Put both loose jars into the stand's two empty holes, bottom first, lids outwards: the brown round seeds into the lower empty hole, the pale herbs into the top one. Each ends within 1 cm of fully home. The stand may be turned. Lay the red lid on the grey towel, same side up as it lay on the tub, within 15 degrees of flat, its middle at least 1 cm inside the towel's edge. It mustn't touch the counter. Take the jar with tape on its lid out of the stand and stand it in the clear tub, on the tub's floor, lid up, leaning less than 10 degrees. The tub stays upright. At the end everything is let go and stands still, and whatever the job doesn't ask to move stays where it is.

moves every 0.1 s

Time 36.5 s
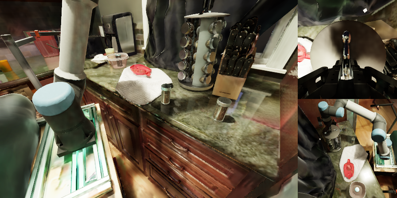C535 R562498411499600500580500440013

R501500500500452499490
R501500500501454500490
R501500501501464500490
R501500501501472500490
R501500501500487500490
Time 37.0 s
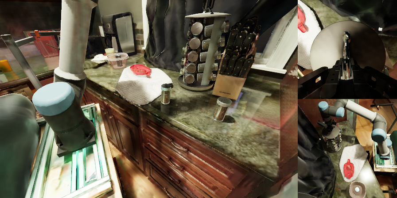C535 R562498411500600500600500495013

R500500501500494500490
hold
hold
hold
hold
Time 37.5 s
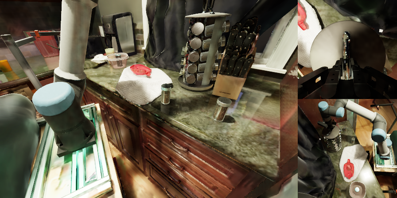C535 R562498411500600500600500498013

R500500501500500500540
R501500501500500500540
R501500501500500500540
R501501500500500500540
R500501500500500500535
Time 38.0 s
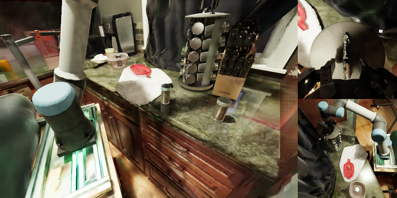C535 R562498411500600500600500498052

R500501500500500500524
R500500500500500500512
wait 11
R500500496500502500500
R501499487501508499500
R502497473501516498500
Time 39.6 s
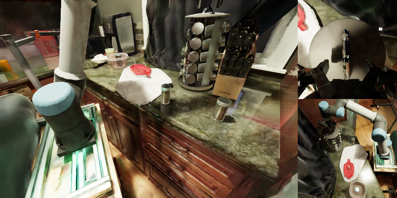C535 R562498408500600500600500492070

R501495460501525497500
R499495449501531496500
R497496441502537496500
R493497435502541495500
R489498432503544495500
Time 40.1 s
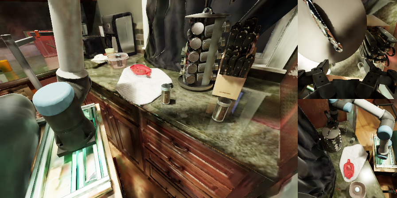C535 R561498384506600501581495442070

R484501432503545494500
R481503434504544495500
R479506439503542495500
R478506445503539495500
R478507453503536495500
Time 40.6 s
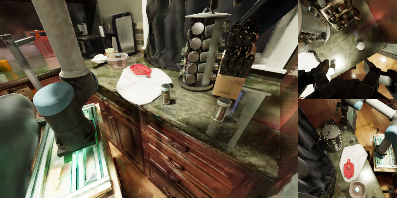C535 R552500356514599499527495404070

R480507462503530496500
R484506472503523497500
R490503483501514498500
R496501493501506499500
R499500498
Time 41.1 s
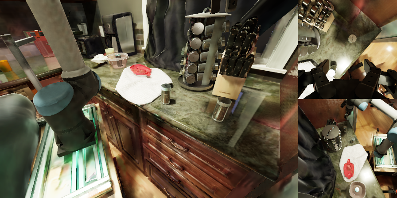C535 R547502346517599498500497400070

hold
hold
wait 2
R503505499501502501500
R512522496503509504500
R522546491506518509500
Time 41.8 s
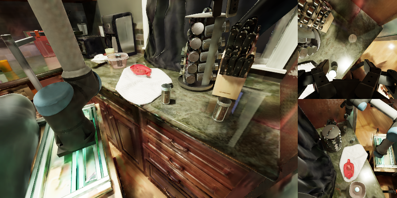C535 R549507345514599499494500400070

R530568487509527513500
R532584484510532517500
R529592484510535519500
R523593484508534520500
R516585486507531518500
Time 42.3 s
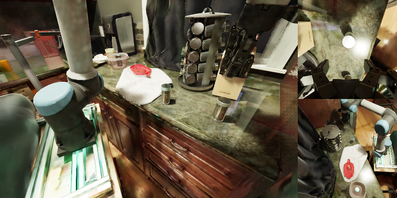C535 R561544339490599512445505416070

R511569489504525515500
R505545493503517510500
R502522497501508505500
R501507499
R501502500
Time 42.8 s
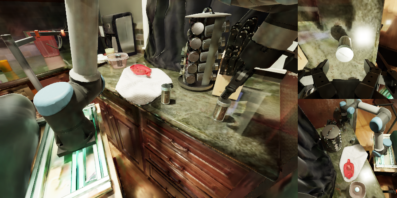C535 R563559336482597518430500429070

R500502501
R500502501
R500502500
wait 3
R501513502
R501536504
R500545506
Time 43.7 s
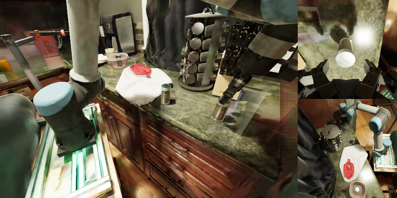C535 R564567337482597518430500429070

R499529504
R499509502
hold
hold
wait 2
R500500500500500500460
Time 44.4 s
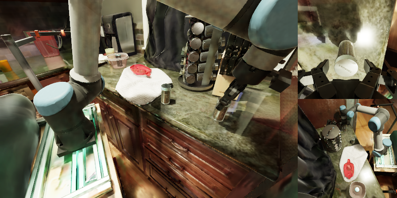C535 R563571338482597518430500429069

R500500500500500500460
R500500500500500500460
R500500500500500500460
R500500500500500500460
R500500500500500500460
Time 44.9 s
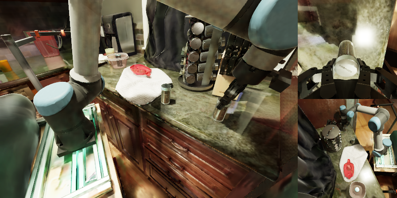C535 R563571338482597518430500429041

R500500500500500500460
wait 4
R499488500
R499475500
R490463497
R481460495
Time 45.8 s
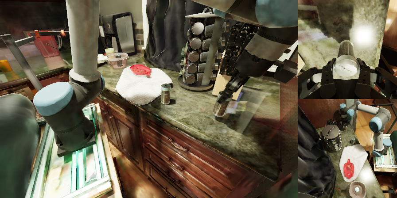C535 R561563337481596518430500429041

R471459493
R469460492
R479474494
R491488497
R499498499
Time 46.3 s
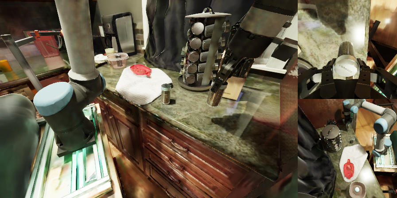C535 R552552335481597518430500429041

hold
R500498499
R500498499
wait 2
R496497507498498499490
R484492526492495495490
R466485550484491489490
R447479567478489482490
R432476572477488476490
